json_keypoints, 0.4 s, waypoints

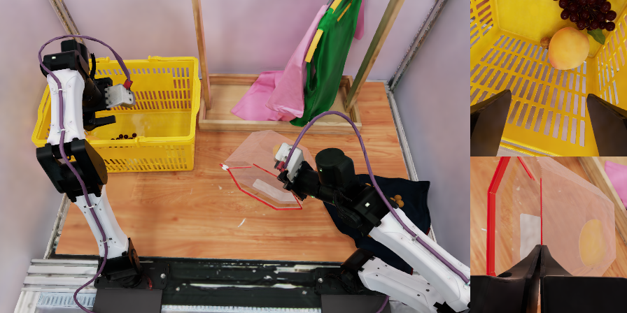R 212 -96 223, 53 71 -47, 85 -47 24, 1. L 413 450 211, 22 6 -97, -95 -22 -22, 86. Camera -167 0 971, 51 3 -86, 3 -100 -1
{"right": {"points": [148.8, -181.4, 279.5, 202.9, -91.3, 220.6, 221.1, -101.3, 225.8]}, "left": {"points": [387.5, 443.1, 328.2, 362.9, 438.6, 199.3, 463.8, 462.2, 223.1]}}

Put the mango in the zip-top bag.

{"right": {"points": [148.8, -181.3, 279.6, 203.5, -91.6, 220.8, 220.5, -101.0, 225.6]}, "left": {"points": [382.0, 481.1, 238.3, 359.6, 480.9, 108.9, 460.9, 501.2, 135.3]}}
